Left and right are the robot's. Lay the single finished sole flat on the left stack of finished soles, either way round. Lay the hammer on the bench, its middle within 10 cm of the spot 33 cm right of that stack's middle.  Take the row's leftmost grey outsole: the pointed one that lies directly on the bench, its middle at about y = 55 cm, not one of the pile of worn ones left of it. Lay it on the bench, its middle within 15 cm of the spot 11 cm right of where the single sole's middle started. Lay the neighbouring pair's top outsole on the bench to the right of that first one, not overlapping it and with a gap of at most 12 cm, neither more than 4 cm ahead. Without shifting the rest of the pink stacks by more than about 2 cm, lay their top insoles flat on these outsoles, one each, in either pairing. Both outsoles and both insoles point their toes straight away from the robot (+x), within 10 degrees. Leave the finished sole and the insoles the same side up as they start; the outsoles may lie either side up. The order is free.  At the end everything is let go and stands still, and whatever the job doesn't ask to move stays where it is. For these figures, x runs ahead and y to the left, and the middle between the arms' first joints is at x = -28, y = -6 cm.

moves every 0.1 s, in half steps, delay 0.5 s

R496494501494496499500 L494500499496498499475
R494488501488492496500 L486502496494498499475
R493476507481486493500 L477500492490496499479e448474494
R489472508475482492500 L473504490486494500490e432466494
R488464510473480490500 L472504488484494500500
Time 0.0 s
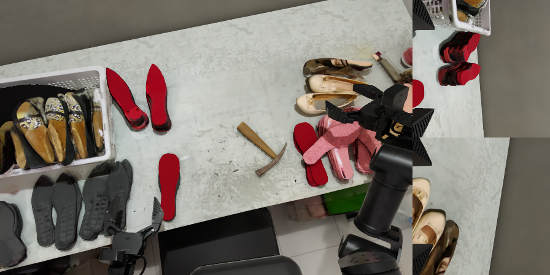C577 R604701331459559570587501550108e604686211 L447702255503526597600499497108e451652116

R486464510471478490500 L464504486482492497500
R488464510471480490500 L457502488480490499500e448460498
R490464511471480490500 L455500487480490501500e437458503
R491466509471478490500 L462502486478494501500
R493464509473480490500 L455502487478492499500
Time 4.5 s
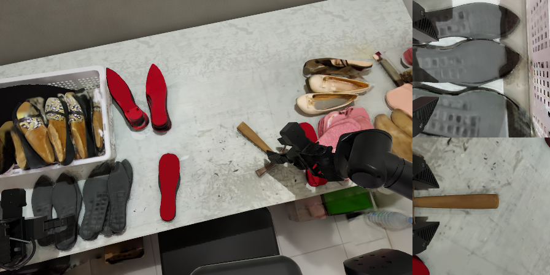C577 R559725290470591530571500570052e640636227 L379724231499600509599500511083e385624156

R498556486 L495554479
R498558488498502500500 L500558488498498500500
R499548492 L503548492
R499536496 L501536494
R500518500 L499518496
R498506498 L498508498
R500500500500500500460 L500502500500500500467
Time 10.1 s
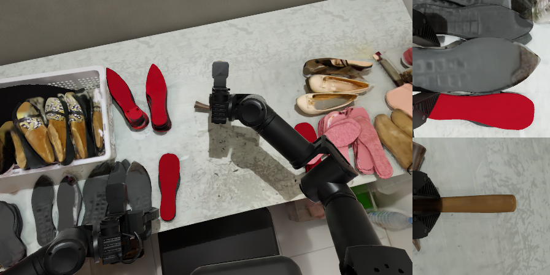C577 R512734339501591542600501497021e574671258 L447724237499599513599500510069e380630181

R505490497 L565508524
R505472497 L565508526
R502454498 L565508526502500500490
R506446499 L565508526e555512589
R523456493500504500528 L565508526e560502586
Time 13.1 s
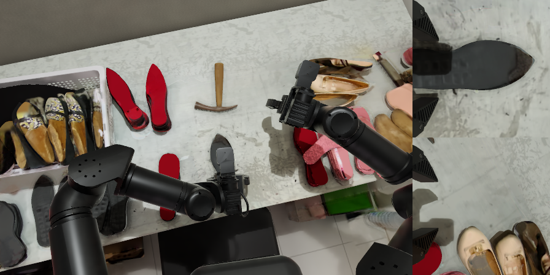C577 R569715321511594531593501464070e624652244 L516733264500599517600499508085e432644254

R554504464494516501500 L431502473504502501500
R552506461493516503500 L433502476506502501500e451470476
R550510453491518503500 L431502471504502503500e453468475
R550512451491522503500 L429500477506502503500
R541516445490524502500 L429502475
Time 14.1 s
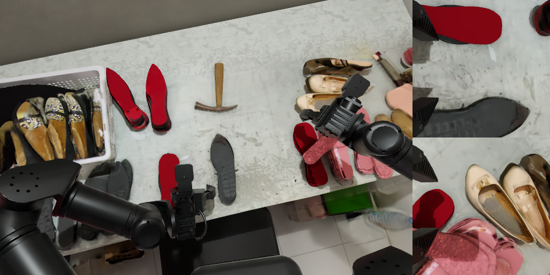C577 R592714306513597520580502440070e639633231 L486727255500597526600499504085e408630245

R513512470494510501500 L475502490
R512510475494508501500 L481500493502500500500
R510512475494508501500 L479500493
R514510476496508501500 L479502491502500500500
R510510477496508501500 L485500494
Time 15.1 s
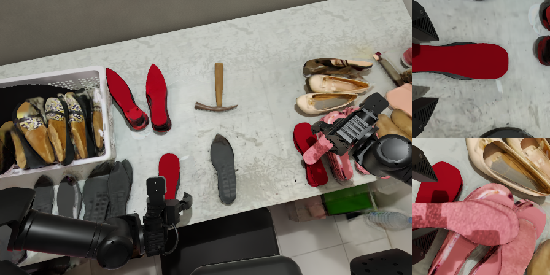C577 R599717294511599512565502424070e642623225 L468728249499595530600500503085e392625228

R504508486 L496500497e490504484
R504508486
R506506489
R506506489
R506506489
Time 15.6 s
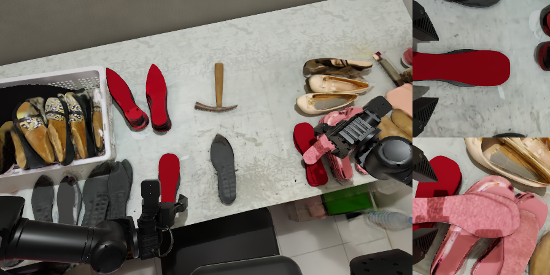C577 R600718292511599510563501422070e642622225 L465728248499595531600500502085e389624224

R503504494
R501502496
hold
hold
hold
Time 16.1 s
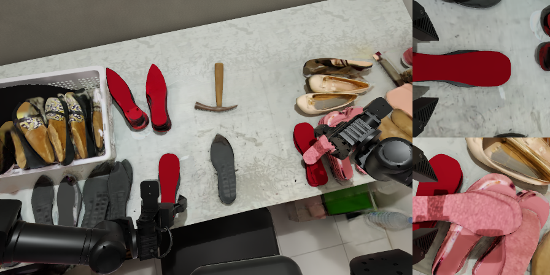C577 R601718290511599510562501422070e643621224 L465727248499595531600500502085e389625223

hold
R502518498498502500500 L498520500
R505536497 L496540501
R501548496 L496554499
R501550496 L496558499
R499542496 L498546498
R499532496 L500532498
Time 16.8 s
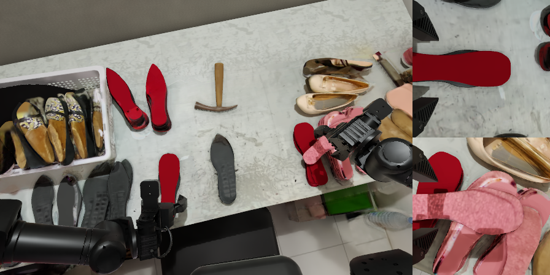C577 R601719290511599509562500421070e642622225 L465729248499595532600500502085e389626223

R498516500 L502516500
R498506500 L502506500e497506493
R498502502500500500463 L502500500500500498460
R498502502500500500463 L500502500500498498460
R498502502500500500470 L502500500500500498462
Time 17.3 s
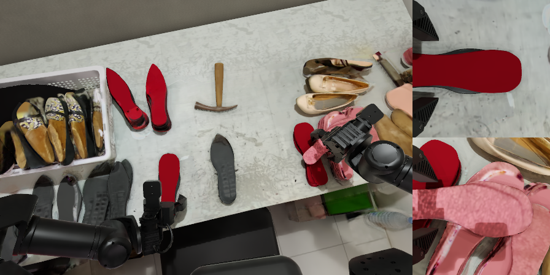C577 R602730289511599508561500421070e642627226 L464740249499595531600500502085e391632226

R500502500500500500485 L500502500500500500480
R500502500500500500486 L500500500500500500483
R500500500500500500486 L500500500500500500483
R500496500 L500480500500500500483
R500492500 L500460500
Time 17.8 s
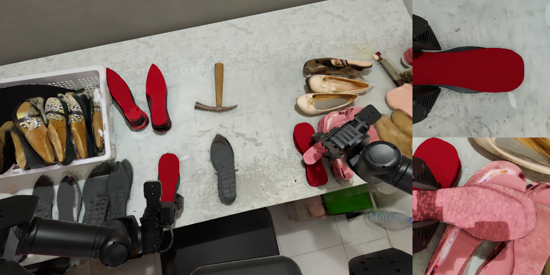C577 R602730290511599508561499421049e642628226 L464741249500595531600500502058e391633226

R500484500 L497442506
R502478502 L492434511
R501474504 L485434520
R502472502 L480436527
R502472502 L475442533
R501472504 L470444536
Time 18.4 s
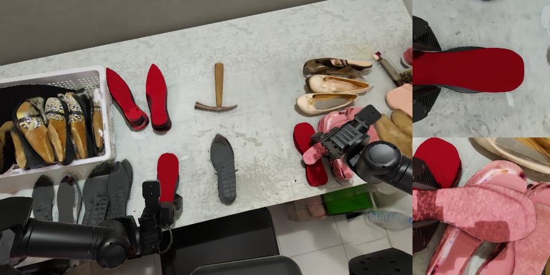C577 R601730289511599508561499421048e642628226 L464736248499595530600500502057e389630223

R499472504 L468446538
R499474504 L470450540
R502482502 L479468529e490506458
R502486502 L482472524502502498490e491512464
R500486502 L481472519
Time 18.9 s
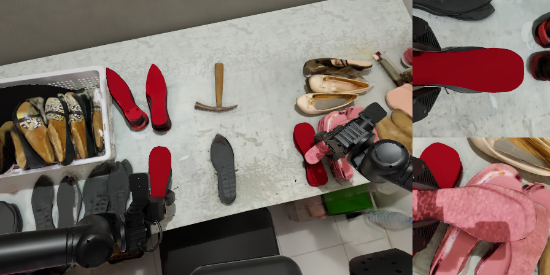C577 R602724289511599507561499421048e642624225 L458722252499596530600500502057e383620211

R499486504 L482470528
R502488502 L485478520
R502492502 L492486513
R502494502 L492488511
R500494502 L493488509
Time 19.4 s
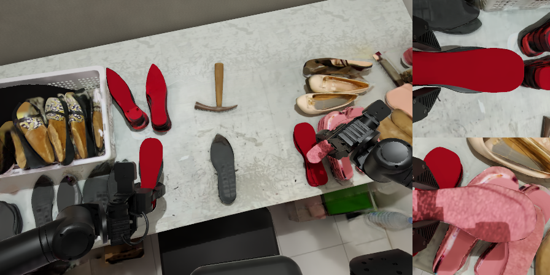C577 R602720289511599508561499421048e642622225 L452713258501596529600499501057e380618198

R500492502 L490486513
R500492502 L490488511
R502492502 L490488511
R502492502 L493488509
R502494502 L495490509
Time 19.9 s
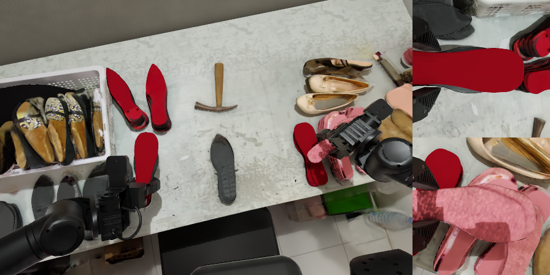C577 R602719289511599508561499421048e643621224 L449709261501595530600499501057e379619194

R500496502 L497494506
hold
hold
hold
hold
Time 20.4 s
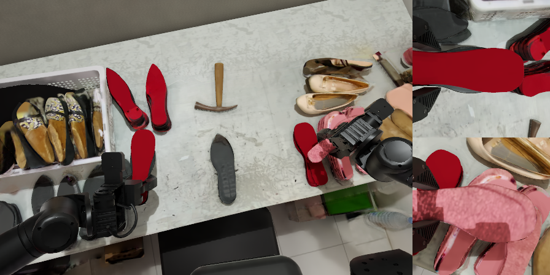C577 R602718289511599508561499421048e643621224 L447707263501595530600499501057e379619193

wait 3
R491500495500494500490 L497502520500498502490
R481500491498488502490 L494502538499494504490
R466502485498478502490 L490504555499492506490
R456502483498470502490 L489506561497492506490
R443504475497464504490 L488504567499492506490
R441504477497464504490 L488504569499490506490
R437506474497464504490 L488506567497490506490
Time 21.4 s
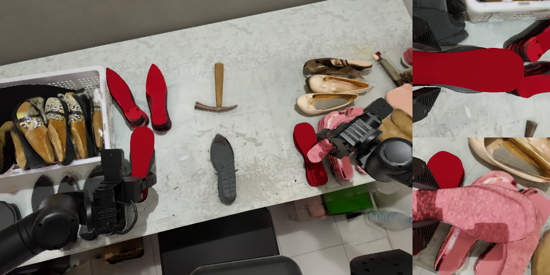C577 R600718289511599508564499423048e643621224 L447706266500595530600500502057e380616197

R433506474497464504490 L488504569499490506490
R431506473498466502490 L488504569499490504490
R431506477498468502490 L490504569499490504490
R428506479497468504490 L487504571499490506490
R428508479497470504490 L489504571499490506490
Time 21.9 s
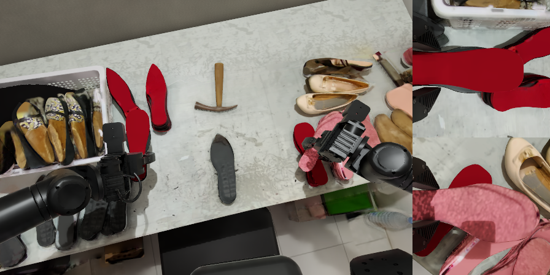C577 R587718283507599509585499447048e642624226 L444707283492596528599505511057e388604216

R429508477497472504490 L490506569499490504490
R427508477497474504490 L490506569497490504490
R428508479498474502490 L488504569497490506490
R426508479497474504490 L489502571499492506490
R428510481497476504490 L484508566499492504490e529528537
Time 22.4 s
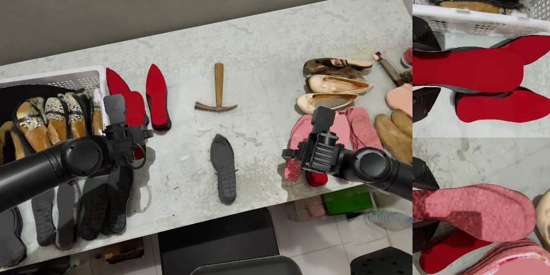C577 R572719278504600508596499472048e639634230 L441708299485596526598510520057e397601229

R430510481498478502490 L476514565499492504490e525536534
R428510479498478502490 L467522558500494502490
R426508479498478502490e455522546 L464524553
R428508479498478502490e454510552 L457526546
R432508484500478500490 L458528540
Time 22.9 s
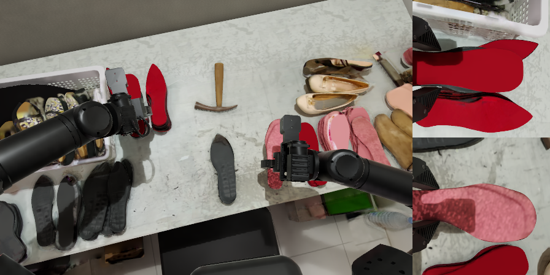C577 R554721272501600507600499497048e630649237 L438709318479595522595514528057e407602241

R432508482498478500490 L472528524
R430508479498478502490 L484526510e501528506
R434516484500480502490 L500518502500500502514e497522504
R436526484498484500490e444508538 L506510501500498500510
R447538486498492500490e450502535 L506506501500500500507
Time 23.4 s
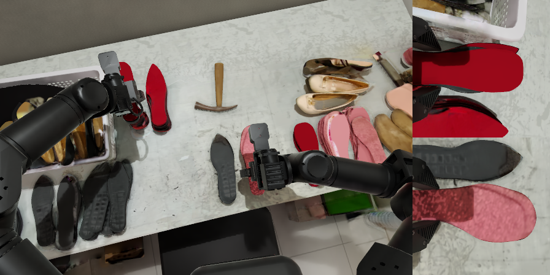C577 R538723267499600505599500514048e620656246 L430714330478595522594515530057e412609247

R457544491 L502504500
R477540494 L507482495
R487530494 L512462488
R497518495498500500517e493480519 L526454474
R499508494498498500517e496470524 L536458461
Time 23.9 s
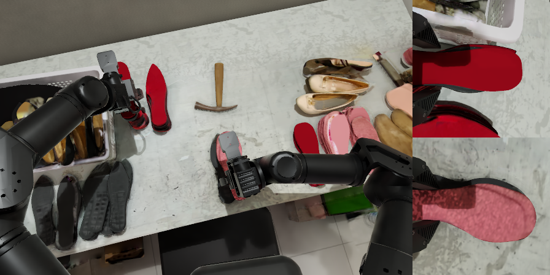C577 R522728263498600504595501530048e607659255 L427718332477595522594516531065e413613248

R504500503502498498514 L539474445500502498500
R502502500500500498506 L535482441503504496500e453498461
R502482498 L525500431505506497500e444510453
R502460500e503460523 L523510429507506495500
R517452509502500502506e523442520 L520516424507508497500
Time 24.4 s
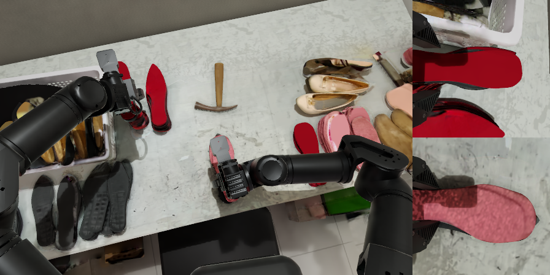C577 R517735262498600503595501531058e602659259 L431710327476595521594516531066e409609244

R542454518504500501506 L517516426507508497500
R558472521502502498505 L518518424507506497500
R562484521 L516518423507506497500
R565490522e558454478 L516518423505506497500
R567490522e556452476 L515516425507506497500
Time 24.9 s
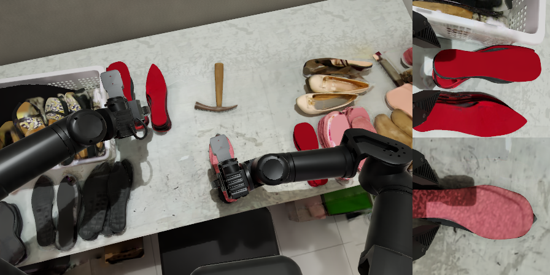C577 R519729263498600503595501531064e604652261 L437709311480594528595512528066e398609233

R569490523 L515516425507506497500
R568492520 L516520420505506497500
R566492520 L516520421505506497500
R565490522502502500500 L516520421505506495500
R567490522 L514520421505506495500
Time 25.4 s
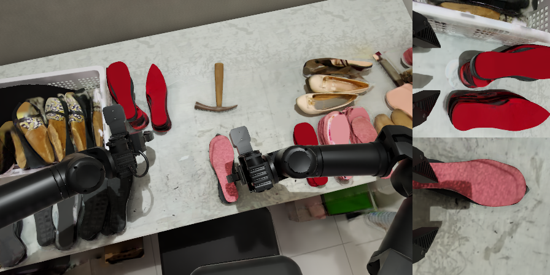C577 R533724267498600504595501531068e615642258 L439712295483592535597509525066e389614221

R567490522 L512520419505504497500
R567492522 L502520419503506496500
R567494522 L494520420501506496500
R570494521502504500500 L480516430501504496500
R570494521 L473514435501504496500
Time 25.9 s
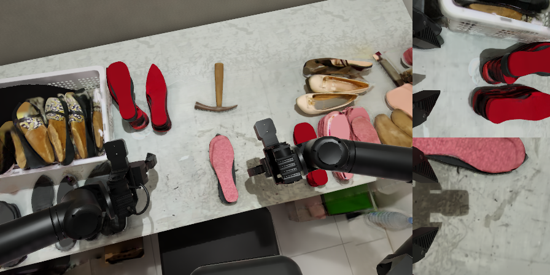C577 R551722272498600504595501531068e628634249 L442715276487589544598504519066e382623202

R570496519 L457510449501502496507
R568496516 L448508456499502496507
R571496515 L434506468498502500505
R571498515 L430506471496502501500
R571500515502502498500 L427506477
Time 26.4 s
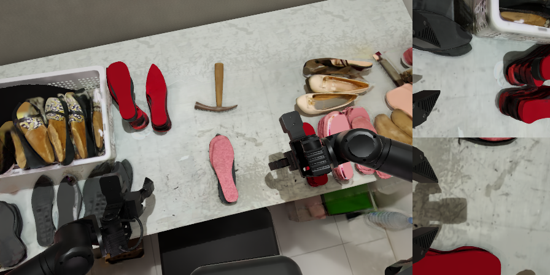C577 R566720276498600505595501530068e636628239 L440719259491588547599502514066e381634176

R569500512 L426506479496500501500
R569500510 L426506479494500499500
R571500511 L426506481494500499500
R570502508502504500500 L426506479492500501500
R570502508 L427506477492500501500
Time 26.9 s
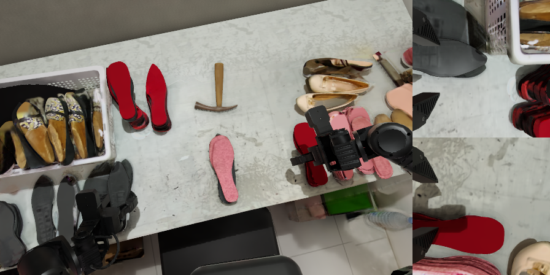C577 R586720280498600505595501530068e641624229 L424721249495589546599500511072e392639147

R570504506 L426506479494498501500
R570504506 L429508477492496499500
R570504504 L431508475490496499500
R570504504 L429508475490496500500
R570506504 L431510475490496499500
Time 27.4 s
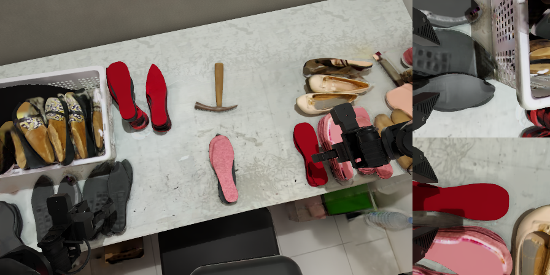C577 R601720282498600506596501529068e643621222 L408722245496591541600500510072e395636141

R568506502502502498500e503482480 L431510475488494498500
R568506502e503480482 L431510475488492498500
R571510497 L431510475488492498500
R571510497 L431512473484490498500
R569508500 L433512474484488498500
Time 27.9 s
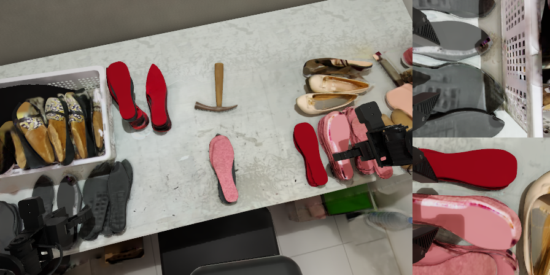C577 R621721283498600506596500529068e645619216 L388724238496594533599500513072e394632142

R543506498 L460506486492492499500e489504517
R535506497 L466506485492494499500
R539506498500502502500 L464508486490494497500
R545506497 L458508486490494497500
R527506496 L475504488494496499500
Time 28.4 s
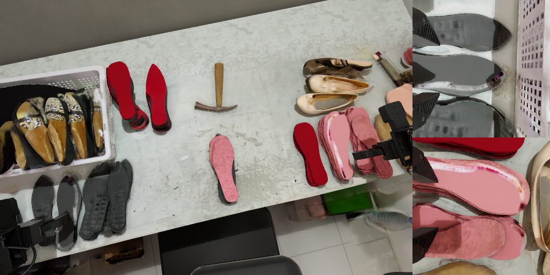C577 R638723284498600508596500529068e645616213 L371726232496598522598500521072e390630147

R521506497 L481504489494496499500
R520506499 L481506491494496499500
R522506499 L481504493
R518504499 L485504492496498499500
R514504498 L487504492496498497500
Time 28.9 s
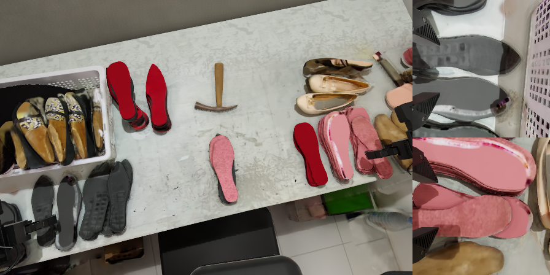C577 R646723284498600508596500528068e645616212 L363727229496599515597500525072e387630152

R512504498 L489504494496498497500
R512506498 L487504492496496499500
R514506498 L489504494
R509504497 L493504495496498499500e494486511
R502504498 Le495486509
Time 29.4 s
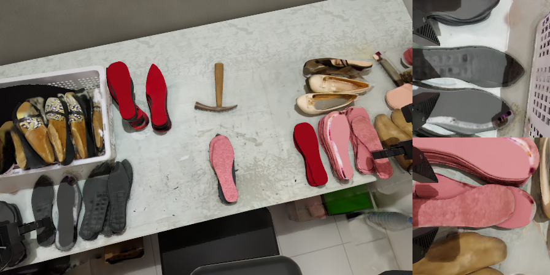C577 R651724284498600508596500528068e645616212 L358728227496599512596500528072e386629154

hold
hold
hold
hold
hold
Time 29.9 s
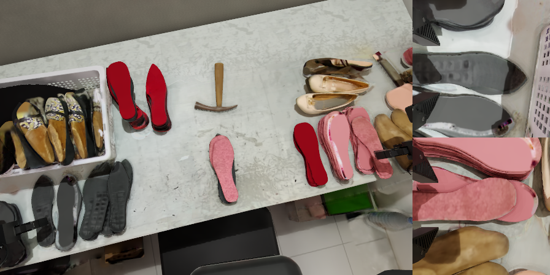C577 R654724284498600508596500527068e645616212 L356729226497600509595500530072e385628156

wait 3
R502516500502500498500 L500518500
R502532498 L500536500
R501542494500498500500 L503550494
R501542496 L503552494
R501534496 L501542494
R501526496 L499532494
R500514498 L501516496
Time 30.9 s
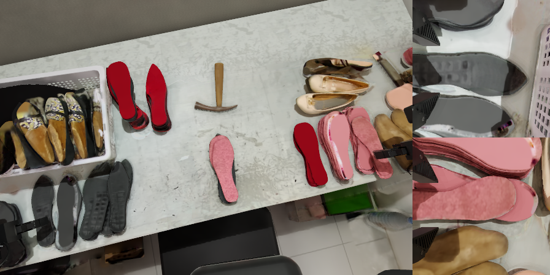C577 R654728285499600509596499528068e645616213 L356732227497600509595500530072e384628158

R500504498 L501506496
R500500500500500500470 L500500500500500498469
R500502500500500500470 L500500500500500498469
R500502500500500500476 L500500500500500500477
R500500500500500500482 L500500500500500500484
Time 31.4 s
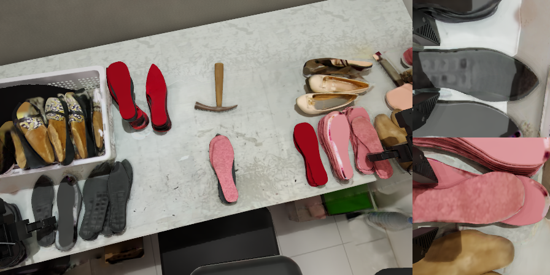C577 R654735284498600509596499529068e645618215 L356741226497600509595500530072e384629160

R500500500500500500482 L500500500500502500484
R500500500500500500482 L500500500500502500484
R500486500 L500486500
R500472500 L500470498
R502456502 L501454494
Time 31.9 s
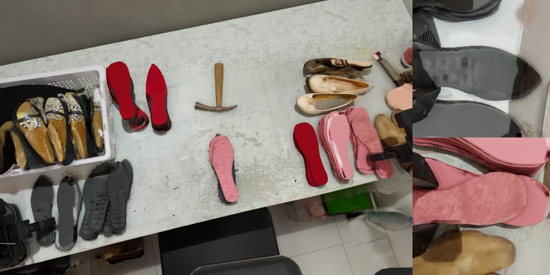C577 R654735284498600509596499529058e645618215 L356741226498600509595500530058e384629160

R501448506 L501448490
R501446506 L502446484
R501446506 L503446480
R503454505 L502456484
R501462504 L502464488
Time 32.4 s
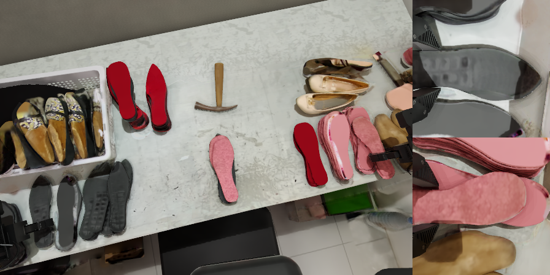C577 R654732283498600508596499529058e645617214 L356738225498600508595500530058e384628159

R502478502 L503480494
R501490504 L500492500
R502496502
R502496502
R500496502
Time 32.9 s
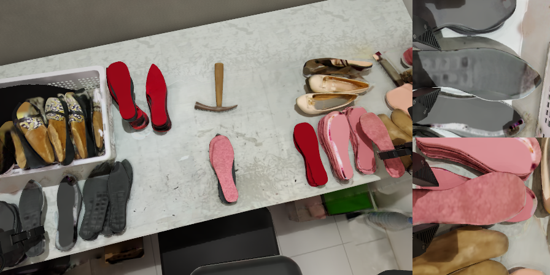C577 R654720284498600508596499529058e645614210 L357725220498600509595500530058e387626152

R500496502
hold
hold
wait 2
L522500503
L544500507
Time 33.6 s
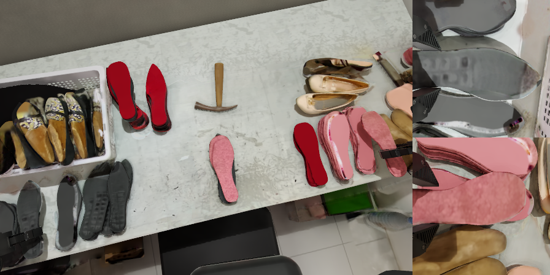C577 R654719284498600509596499529058e645614210 L357724220498600509595500530058e388626150

L562500507
L568498508
L569498510e503488492
L567500510e503482494
L568500504
L572500507
L570500508
L570502506500502500490
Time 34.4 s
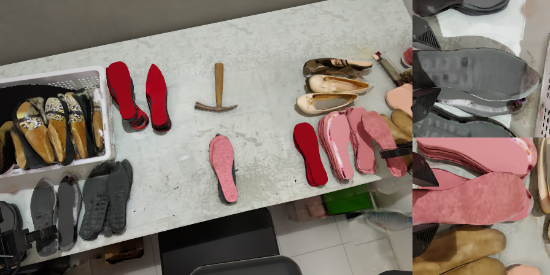C577 R654719284498600509596499529058e645614210 L372723223498600509595499530058e389627148

L572502507
L572500507
L570500506
L571500509498502500490
L573500509
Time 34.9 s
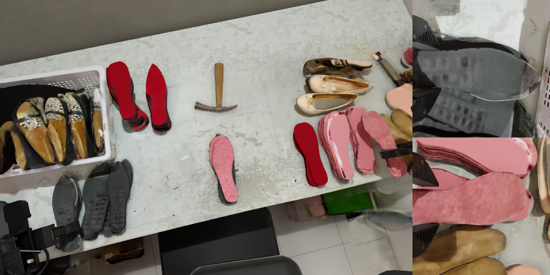C577 R654719284498600509596499529058e645614210 L388723225497600509596500530058e389625147

L573502509
L573502509500502498490
L573502509
R480500499 L573502511
R458498500500502500490 L573502511498504500490
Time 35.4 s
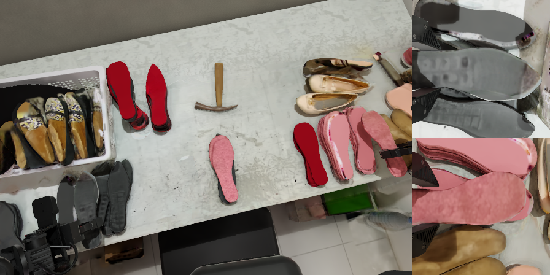C577 R654719284498600509596499529058e645614210 L405723228497600509596500529058e388625149

R437498501500504502490 L573504513
R429500501 L571504515
R425500503498500500490 L571504515
R425500501498502500490 L571504515
R425500503 L571506515
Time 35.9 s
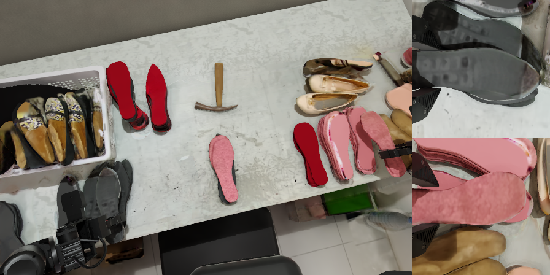C577 R650719284499600509596499527058e645614210 L425723232497600509596500528058e384627159

R427500501500502502490 L568508516
R425500501 L568508518498504500490
R425500501498502500490 L566508520
R427502501 L563508522
R425504501498500502490 L561510523
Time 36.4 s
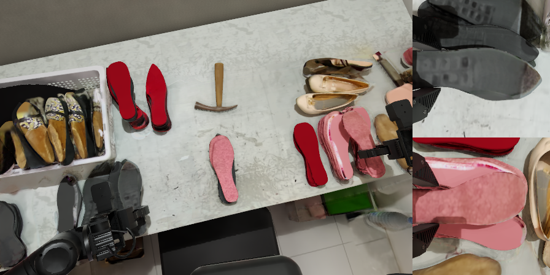C577 R633718284499600508597499524058e645616213 L442724237497600509596500528058e380630178

R426502497498502502490 L561510527
R426502497 L560510529
R426504497498502500490 L560512531500502500490
R424504495 L558512531e549504590
R424506493498502502490 L558510533e555498589
